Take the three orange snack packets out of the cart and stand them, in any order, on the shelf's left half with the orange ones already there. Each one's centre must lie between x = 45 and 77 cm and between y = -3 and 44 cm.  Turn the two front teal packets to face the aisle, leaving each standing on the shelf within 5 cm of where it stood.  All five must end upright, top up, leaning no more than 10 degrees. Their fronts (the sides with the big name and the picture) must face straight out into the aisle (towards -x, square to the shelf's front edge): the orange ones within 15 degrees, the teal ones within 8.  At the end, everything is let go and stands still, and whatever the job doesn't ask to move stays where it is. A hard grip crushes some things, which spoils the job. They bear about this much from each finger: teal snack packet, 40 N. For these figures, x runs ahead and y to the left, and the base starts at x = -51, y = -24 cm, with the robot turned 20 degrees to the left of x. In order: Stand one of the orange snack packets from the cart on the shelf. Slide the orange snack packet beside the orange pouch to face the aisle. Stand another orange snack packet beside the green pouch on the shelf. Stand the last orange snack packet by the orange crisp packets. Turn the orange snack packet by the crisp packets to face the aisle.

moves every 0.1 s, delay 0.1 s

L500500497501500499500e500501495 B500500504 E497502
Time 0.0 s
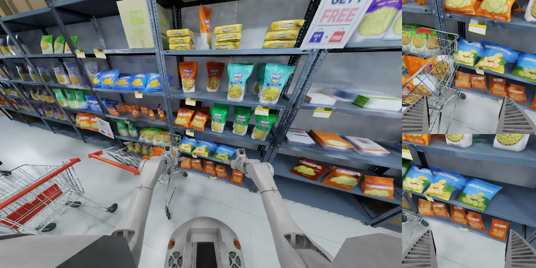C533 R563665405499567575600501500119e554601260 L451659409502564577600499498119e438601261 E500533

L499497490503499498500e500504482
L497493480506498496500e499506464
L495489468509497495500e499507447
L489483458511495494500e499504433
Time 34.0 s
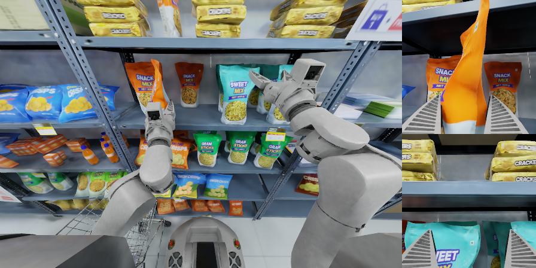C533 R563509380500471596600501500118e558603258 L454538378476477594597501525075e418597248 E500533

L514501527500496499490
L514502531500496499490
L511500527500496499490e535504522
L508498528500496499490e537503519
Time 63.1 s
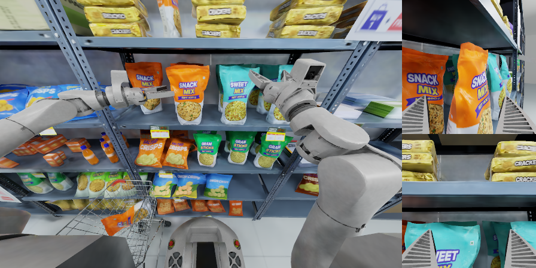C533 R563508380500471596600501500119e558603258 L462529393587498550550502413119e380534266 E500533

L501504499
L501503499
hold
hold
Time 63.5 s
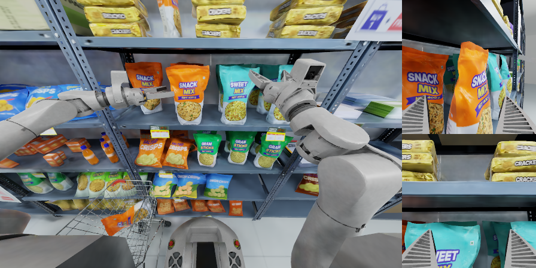C533 R563508380500471596600501500119e558603258 L462530393587498550550502413119e380536265 E500533

hold
hold
hold
L500500500499500499500e500502500
L500500499498500495500e500508498
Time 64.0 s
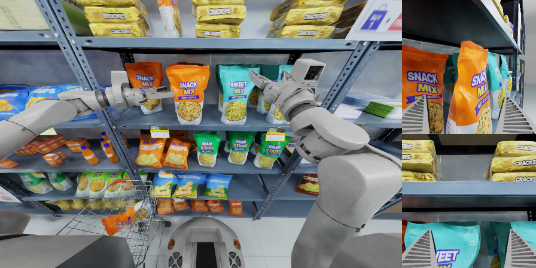C533 R563508380500471596600501500119e558603258 L462530393587498549550501413119e380536265 E500533

L498501499496499490500e501516496
L494504499493498484500e502525492
L487509499489497480500e503532488
L477515498487496477500e504537481
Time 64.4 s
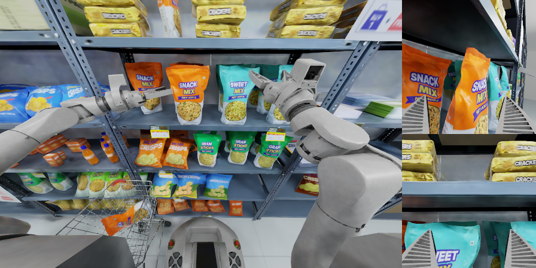C533 R563508380500471596600501500119e558603258 L460528392585487551550488414119e380543262 E500533

L465521497486494475500e505540474
L451529496484492473500e507540465
L437537493483490472500e509538456
L424545487482488473500e511534448
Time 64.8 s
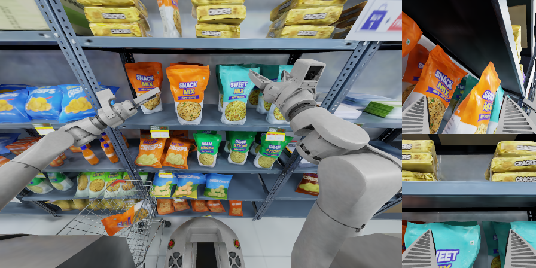C533 R563508380500471596600501500119e558603258 L443532390571468562548457423119e382557251 E500533

L413552480482486474500e513528441
L407558470482484476500e514520436
L405559461483483479500e516511434
L409557453485483482500e517503436
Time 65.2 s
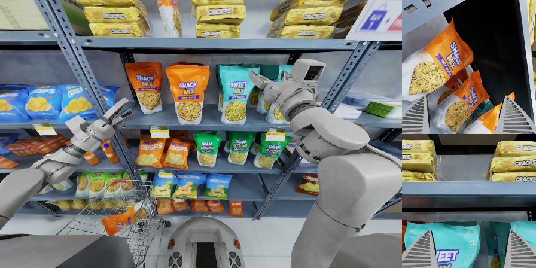C533 R563508380500471596600501500119e558603258 L407548381544462582541427445119e387566229 E500533

L416551448486484485500e517496441
L426543447488485488500e516491448
L441533452490488491500e514488457
L456524462493491494500e511489469
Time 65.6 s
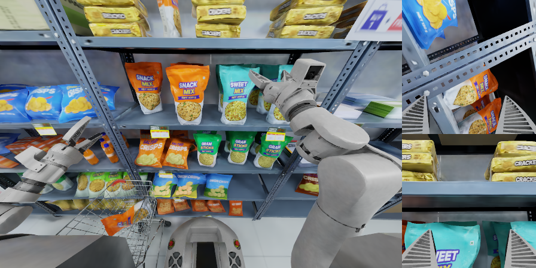C533 R563508380500471596600501500119e558603258 L375563361518470594535413465119e394565208 E500533

L474515476496494496500e507493482
L488508490498497498500e503497492
L496503497
L497500500
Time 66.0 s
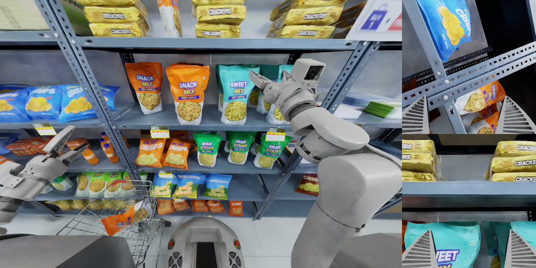C533 R563508380500471596600501500119e558603258 L366568352511474596533410472119e396563200 E500533

L497500500
L497500500
L497500500
L497500500
L498500500
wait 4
L497503501499499500500e500500500
L491514506497497499500e501503502
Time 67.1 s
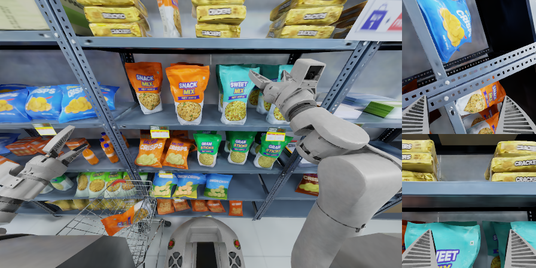C533 R563508380500471596600501500119e558603258 L365569352510474596533410472119e396563200 E500533

L482529512494493498500e502508505
L474545516491489497500e504513508
L468558518489486496500e505517510
L464571518486484494500e506520514
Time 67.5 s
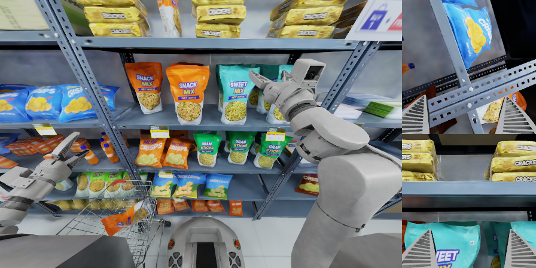C533 R563508380500471596600501500119e558603258 L357583357497484599532406486119e397567203 E500533

L463582516484482492500e507523517
L466592512482481491500e509524520
L472599506480481490500e510525522
L480603499479481488500e511525525
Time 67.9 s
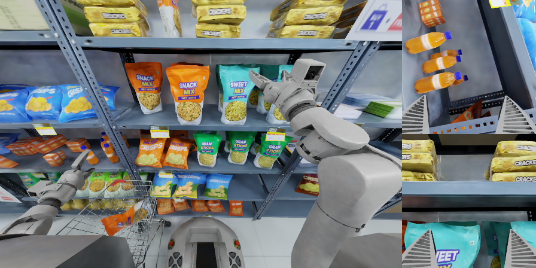C533 R563508380500471596600501500119e558603258 L343621362472512595520404518119e400575209 E500533

L492606492478481487500e512525527
L505604486477482486500e512524528
L517597480477484486500e513522529
L528589476478485486500e513520530
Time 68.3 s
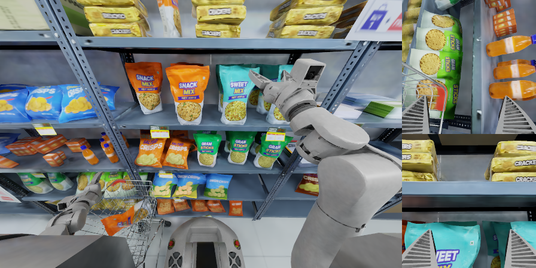C533 R563508380500471596600501500119e558603258 L342666356456549575492414551119e405585220 E500533

L538579473478486486500e513518530
L544567472480488486500e513516529
L547554474482490488500e513513527
L548543475484491489500e512511525
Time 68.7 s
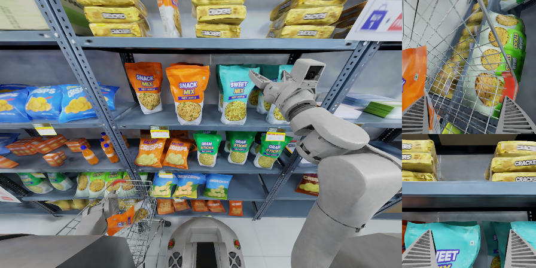C533 R563508380500471596600501500119e558603258 L360699344458578547464439570119e410591231 E500533

L544531479486492491500e510508522
L537522483489494493500e508506518
L527513488492496495500e506504513
L515506494496498497500e503502507
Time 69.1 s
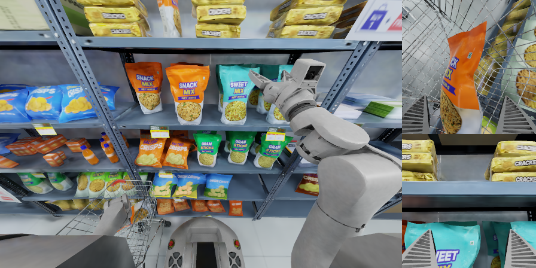C533 R563508380500471596600501500119e558603258 L377712334466590527450459576119e413595239 E500533

L505501500e501501503
hold
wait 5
L495514504499501500500
L490527508
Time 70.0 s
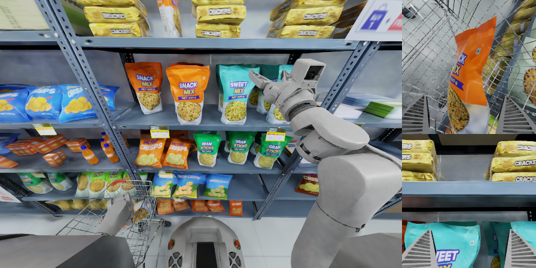C533 R563508380500471596600501500119e558603258 L379714333467591524448461576119e414595242 E500533

L491529512500502500500
L492529513
L492531512
L494526512
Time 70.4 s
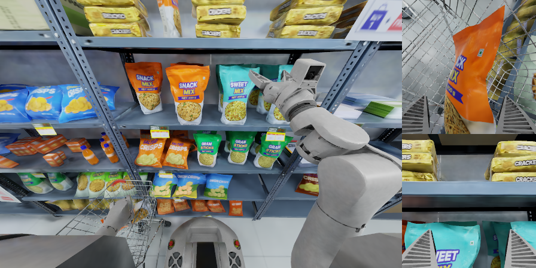C533 R563508380500471596600501500119e558603258 L374726336467591523450462578119e415595252 E500533

L494526513
L493527514
L497518512
L504507507
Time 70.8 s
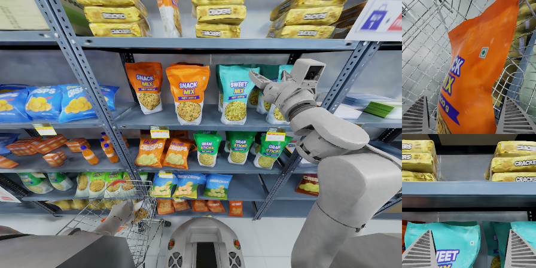C533 R563508380500471596600501500119e558603258 L370737339466591524450461578120e416592268 E500533

L505502505500500498460
L503500504501500499460
L503500503501500499460e500501498
L502499503501500500460
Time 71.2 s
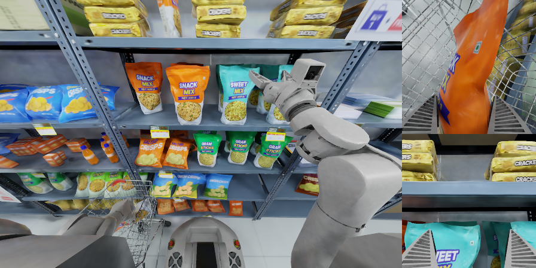C533 R563508380500471596600501500119e558603258 L370738340467592523449462578085e417590274 E500533

L502500502500501500460
L502501501500501500460
L501500500500501500460
L501500500500500499460
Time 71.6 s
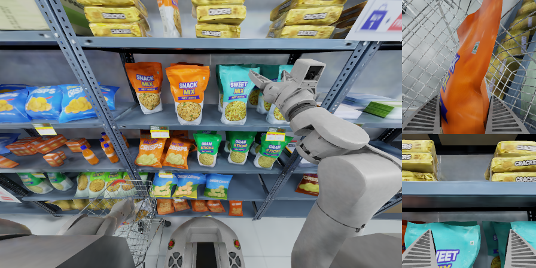C533 R563508380500471596600501500119e558603258 L371738340467591524450462577080e417590273 E500533

L501488500
L502482500
L500469499
L501455495
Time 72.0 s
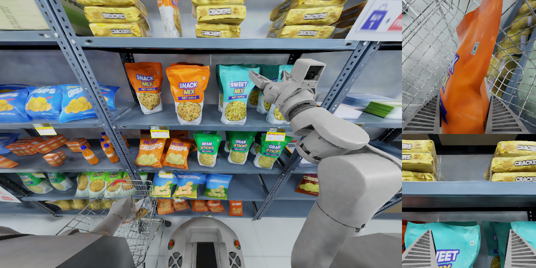C533 R563508380500471596600501500119e558603258 L372733340469592523449463578079e415593264 E500533

L501443496
L502440494502501502490
L502439495502500502490
L500440493504499502490e479486465
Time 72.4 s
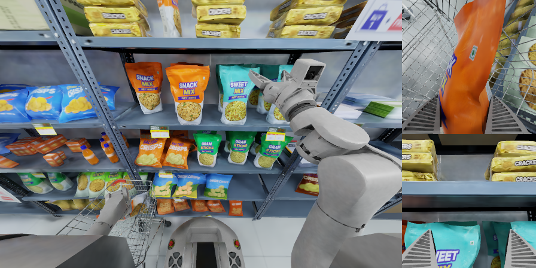C533 R563508380500471596600501500119e558603258 L374711339468592524449462577079e411593246 E500533

L498439493507499503490e477482465
L494440488509498505490
L493441487512497505490
L496441487512500507490
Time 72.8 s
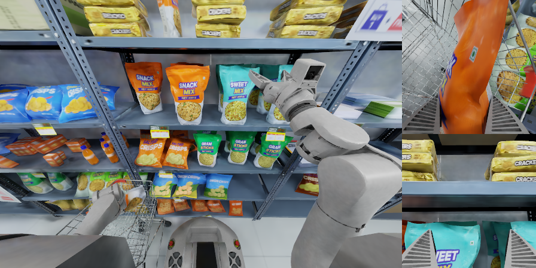C533 R563508380500471596600501500119e558603258 L374687337464587533449452572079e405588232 E500533

L500440489511502509490e486478464
L507441493509505510490e482474473
L510440497508508512490
L512440501508511514490
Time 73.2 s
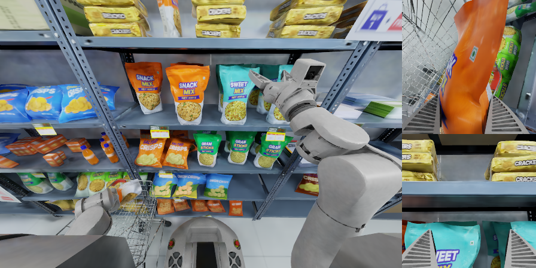C533 R563508380500471596600501500119e558603258 L375664334456577546459437566079e401580219 E500533

L514441503507513514490
L512444504505513515490e479469492
L509445505504513515490e477467498
L507446507504514516490
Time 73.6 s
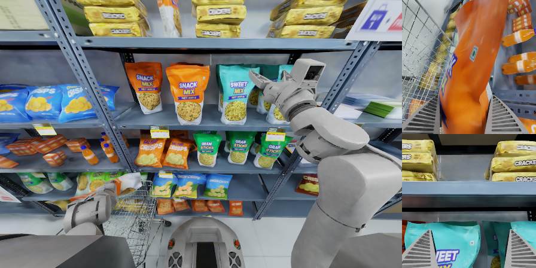C533 R563508380500471596600501500119e558603258 L380643335451564559484426566078e395571213 E500533

L506447508503514516490
L509451509502514516490
L510452509502514516490
L512453508501513516490
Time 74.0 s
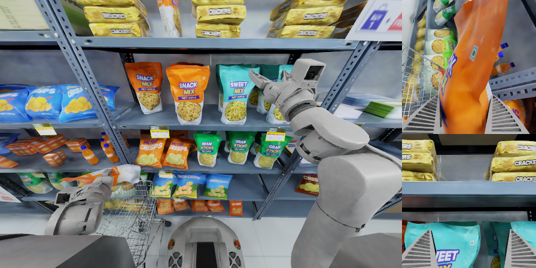C533 R563508380500471596600501500119e558603258 L382623338450551570513424564078e388559213 E500533

L513452509501513517490
L514452509501512517490
L515453508501511517490
L516453507502511517490
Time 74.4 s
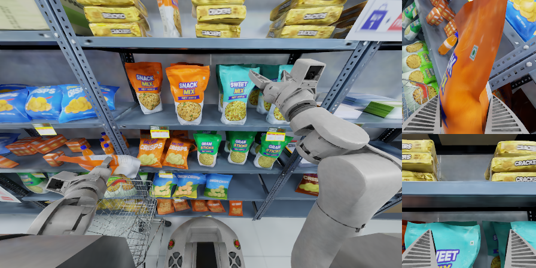C533 R563508380500471596600501500119e558603258 L385603342451538579540430559078e384548213 E500533

L516453507502511517490e500483486
L517454507501510518490e503487483
L516453507502509518490
L516453507502509518490
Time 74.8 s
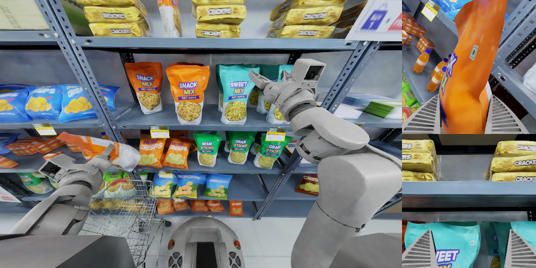C533 R563508380500471596600501500119e558603258 L391585346455525586564442550078e383541209 E500533

L518454506502509518490
L520455507502508518490e504492486
L521456507502508518490e505496485
L519451508503507519490
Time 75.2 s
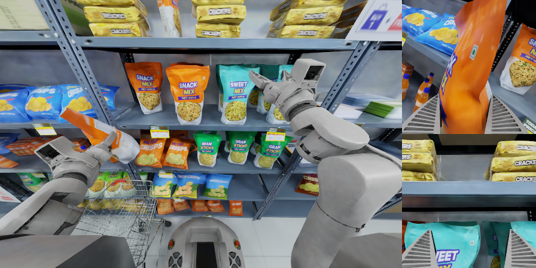C533 R563508380500471596600501500119e558603258 L396567349460512591582460541078e384536206 E500533

L521452508503507519490
L522455507503507519490e502495494
L524456507504507519490e503499493
L522454506505505519490
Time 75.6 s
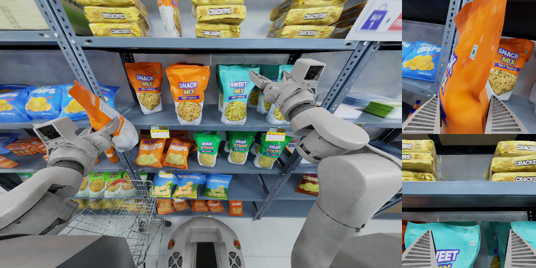C533 R563508380500471596600501500119e558603258 L404550352467500594593482532078e384532204 E500533

L523453505505505520490
L516471503503504512490
L509490501501502504490e502502497
L504496500e502505497
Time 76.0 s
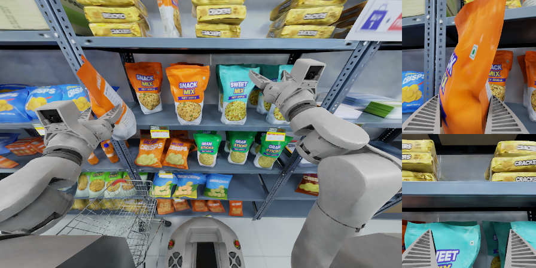C533 R563508380500471596600501500119e558603258 L409537354473490596596500527078e384531203 E500533

L504495499
L504495499
L504495499
L503495499
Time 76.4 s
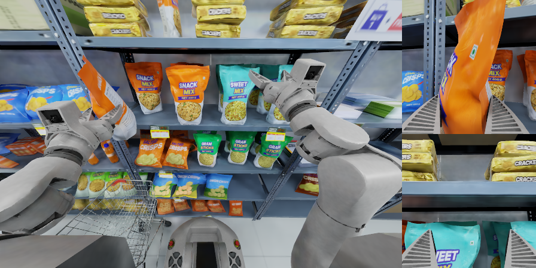C533 R563508380500471596600501500119e558603258 L409537354473489596596501527078e384532203 E500533

L502497500
L501498500
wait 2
L500498501499497500490
L501497502497495500490
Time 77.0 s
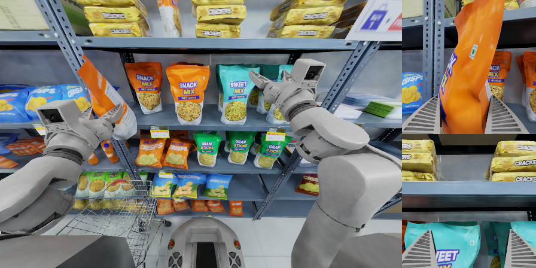C533 R563508380500471596600501500119e558603258 L410536354472489595596501528078e384533203 E500533

L504498503496496500490
L505498504497497500490e503539510
L503500504498497500490e513571504
L499491504501496500490
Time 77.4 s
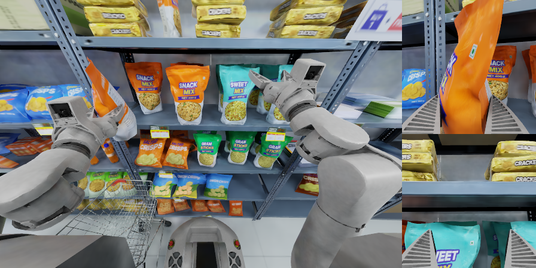C533 R563508380500471596600501500119e558603258 L411537355467495594594503533078e384541210 E500533

L498488506502496500490
L498491506501496500490e537586530
L497493506501496500490e541578536
L498492507501496499490
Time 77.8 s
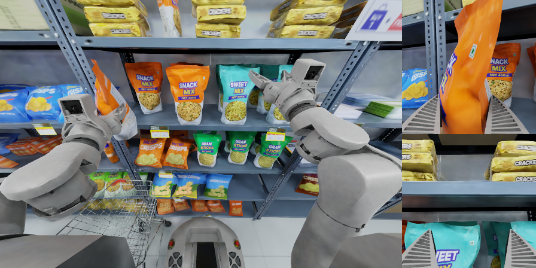C533 R563508380500471596600501500119e558603258 L411537357462495592592504538078e394572217 E500533

L498496509501496499490
L499496510501496499490e535537542
L499501513500495499490e540535546
L501501517500495499490
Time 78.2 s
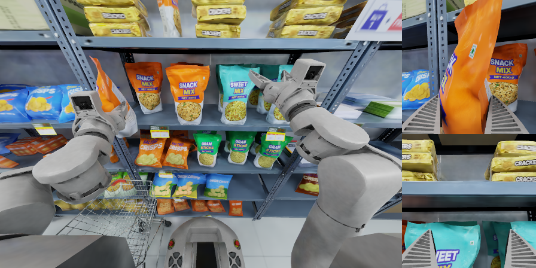C533 R563508380500471596600501500119e558603258 L410536360456495590590504544078e408590233 E500533

L501502521499494499490
L499501522499493499490e537515551
L500499525499493498490
L502499528499493498490
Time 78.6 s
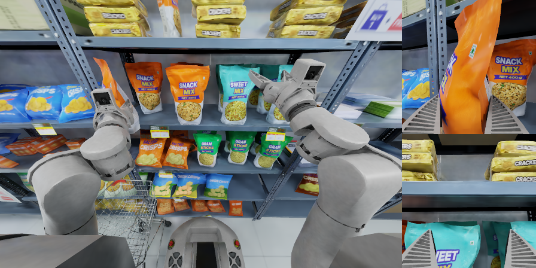C533 R563508380500471596600501500119e558603258 L409537368448497585585504552078e422598252 E500533

L501497531498492498490
L502496533498491498490
L502495532498492497490
L503496528497494497490
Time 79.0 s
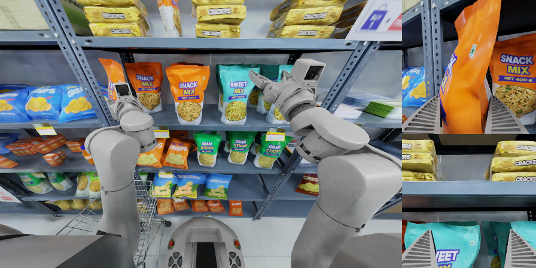C533 R563508380500471596600501500119e558603258 L409536380437500578578503562077e435597272 E500533

L503497523497496497490
L504498514
L503502510499499499490
L501506509e515499503
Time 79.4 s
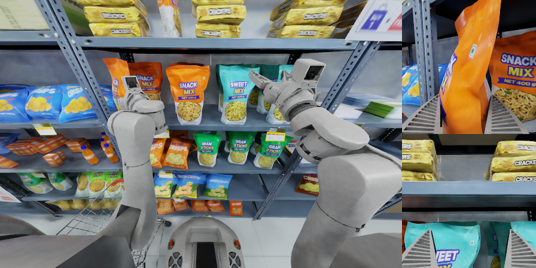C533 R563508380500471596600501500119e558603258 L408535387433504574574503567077e443594283 E500533

L502506510499499499490e518499503
L506507509
L505505507499501499490
L503503505
